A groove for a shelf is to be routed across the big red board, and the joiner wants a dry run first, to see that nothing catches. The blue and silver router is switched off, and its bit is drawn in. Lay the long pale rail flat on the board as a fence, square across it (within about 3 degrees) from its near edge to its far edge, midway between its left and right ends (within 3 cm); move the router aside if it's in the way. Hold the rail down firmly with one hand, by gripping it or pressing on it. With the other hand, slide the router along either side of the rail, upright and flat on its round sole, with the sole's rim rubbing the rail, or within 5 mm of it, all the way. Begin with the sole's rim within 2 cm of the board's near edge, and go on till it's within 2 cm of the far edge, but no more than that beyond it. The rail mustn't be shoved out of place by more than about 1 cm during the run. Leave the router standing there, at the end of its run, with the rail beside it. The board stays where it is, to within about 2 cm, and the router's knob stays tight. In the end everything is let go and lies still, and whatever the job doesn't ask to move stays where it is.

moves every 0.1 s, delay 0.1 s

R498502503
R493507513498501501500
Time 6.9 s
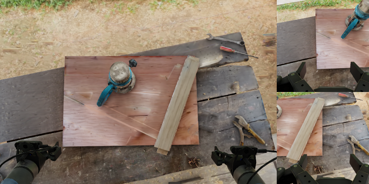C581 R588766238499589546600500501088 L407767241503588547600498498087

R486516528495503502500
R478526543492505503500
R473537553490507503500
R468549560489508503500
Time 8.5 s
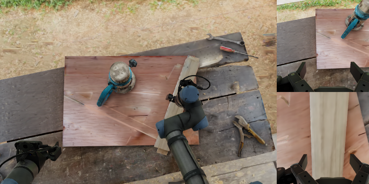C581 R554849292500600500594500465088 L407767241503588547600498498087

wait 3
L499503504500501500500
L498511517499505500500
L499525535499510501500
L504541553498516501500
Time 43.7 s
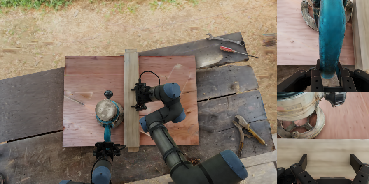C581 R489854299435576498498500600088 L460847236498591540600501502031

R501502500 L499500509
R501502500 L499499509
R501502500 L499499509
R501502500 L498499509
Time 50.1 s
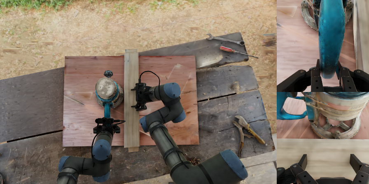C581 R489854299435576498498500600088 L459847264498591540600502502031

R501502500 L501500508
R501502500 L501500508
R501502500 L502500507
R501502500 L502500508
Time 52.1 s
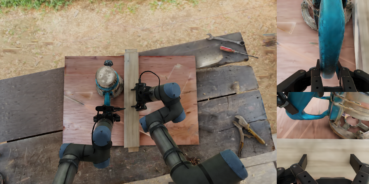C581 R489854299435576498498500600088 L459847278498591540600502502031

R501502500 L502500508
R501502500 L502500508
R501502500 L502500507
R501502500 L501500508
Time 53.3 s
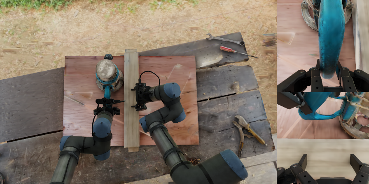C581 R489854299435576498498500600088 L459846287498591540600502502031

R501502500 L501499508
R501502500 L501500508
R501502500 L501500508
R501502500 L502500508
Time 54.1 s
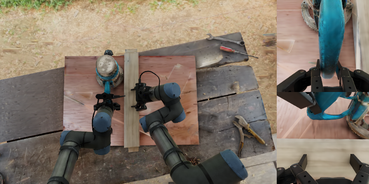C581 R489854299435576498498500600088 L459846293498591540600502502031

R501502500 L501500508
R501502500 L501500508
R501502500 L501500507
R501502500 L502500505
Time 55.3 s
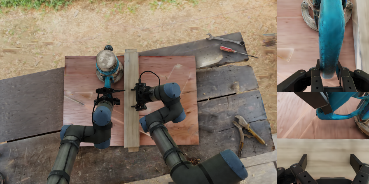C581 R489854299435576498498500600088 L459846299498591540600502502031

R501502500 L501500503
R501502500 L501500503
R501502500 L501500502
R501502500 L502500503
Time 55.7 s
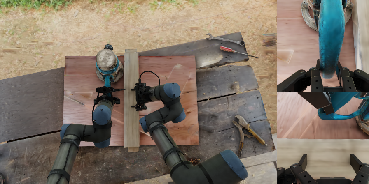C581 R489854299435576498498500600088 L459846300498591540600502502031

R501502500 L502500503
R501502500 L502500503
R501502500 L502500502
R501502500 L502500503
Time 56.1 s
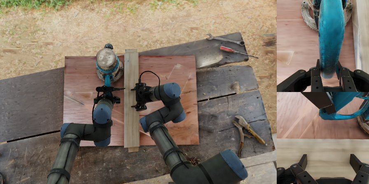C581 R489854299435576498498500600088 L459846301498591540600502502031

R501502500 L501501502
R501502500 L501500503
R501502500 L501500502
R501502500 L502500502
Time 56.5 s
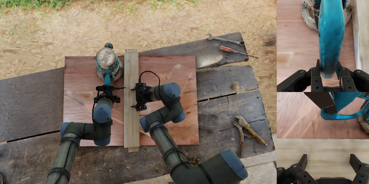C581 R489854299435576498498500600088 L459846302498591540600502502031

R501502500
R501502500
R501502500
R501502500
R501502500
R501502500
R501502500
R501502500
R501502500
R501502500
R501502500
R501502500
L500500500500501500540
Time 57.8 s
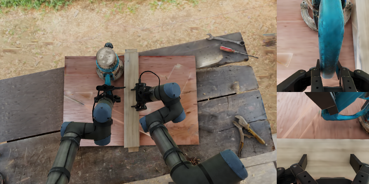C581 R489854299435576498498500600088 L459846302498591540600501502031

L500500499500501500540
R501500500 L499499499500501500540
R501499500 L498500499500500500540
R503496500 L498497498500500500531
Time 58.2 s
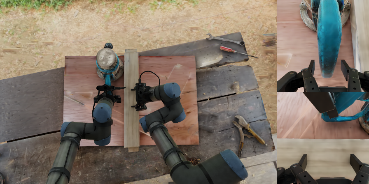C581 R489854299435576498498500600088 L459846302499591541600501501069

R505492500 L499495497500500500519
R507487501 L499490494500500500506
R507484501 L500488493
R507483501 L500485492
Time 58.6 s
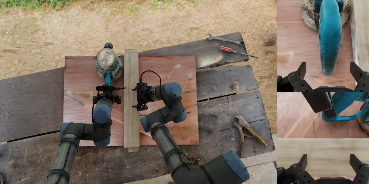C581 R492850299436577498498501600088 L459842301499591541600501501087

R507482501 L500485493
R507482501 L500485492
R507482501 L500486492
R507482501 L500486492
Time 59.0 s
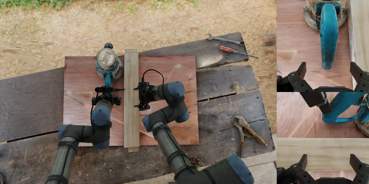C581 R494846299436577498498501600088 L459838298499591541600501501087

R507482502 L500486493
R507482502 L500485492
R507482502 L500485492
R507482501 L500485492
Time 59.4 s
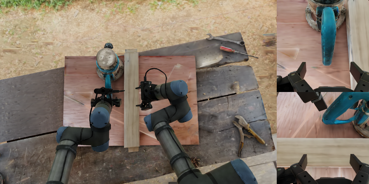C581 R497840299436577498498501600088 L459832295499591541600501501087

R507482501 L500486492
R507482501 L501486492
R507482501 L501486492
R504487501 L500491495
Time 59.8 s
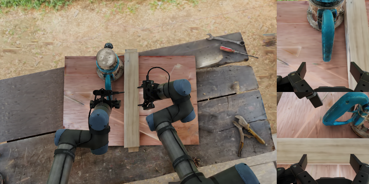C581 R499835299436577498498501600088 L459827293499591541600501501087

R502493501 L500495498
R500497501
R500497501
R500497501
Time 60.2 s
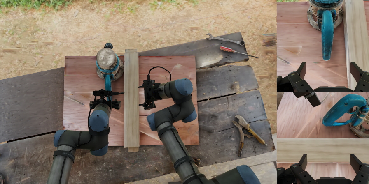C581 R499834299436576498498501600088 L459826293499591541600501501087

hold
hold
hold
hold
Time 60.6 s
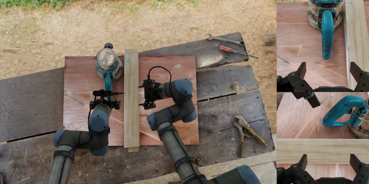C581 R499833299435576498498501600088 L459826293499591541600501501087

hold
hold
hold
hold
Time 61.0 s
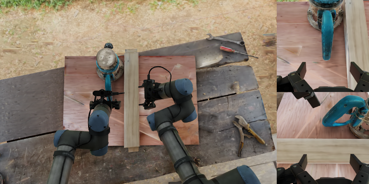C581 R499833299435576498498501600088 L459826293499591541600501501087

hold
hold
hold
hold
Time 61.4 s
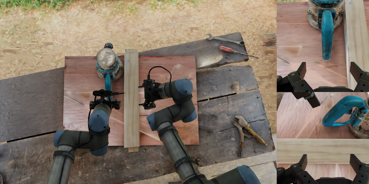C581 R499833299435576498498501600088 L459826293499591541600501501087

hold
hold
hold
hold
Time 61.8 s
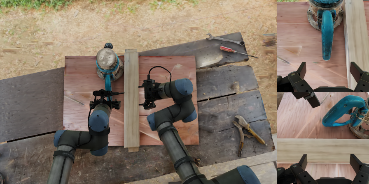C581 R499833299435576498498501600088 L459826293499591541600501501087

done
